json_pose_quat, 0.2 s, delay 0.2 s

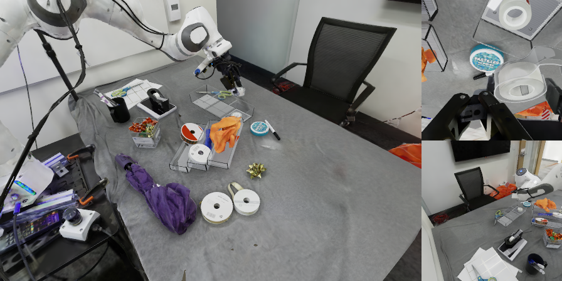R 818 -92 154, 26 -45 -85, 84 54 -3, 59. Camera 269 -714 629, 39 62 -68, 82 -57 -6
{"arm": {"position": [0.818, -0.092, 0.154], "rotation": [0.230, 0.457, 0.847, -0.142], "gripper": 0.059}}

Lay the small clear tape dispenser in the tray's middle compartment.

{"arm": {"position": [0.823, -0.027, 0.130], "rotation": [0.236, 0.467, 0.838, -0.156], "gripper": 0.019}}
